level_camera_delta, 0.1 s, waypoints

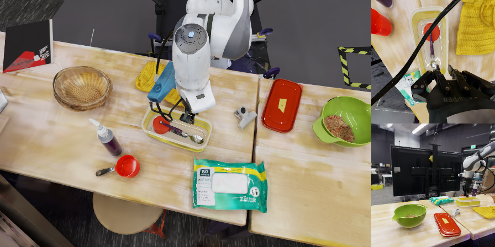R 24 719 397, 4 100 0, 42 -2 91, 33. Camera 821, 0 89 46, 100 0 0

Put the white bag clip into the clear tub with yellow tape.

R541501520500503503505
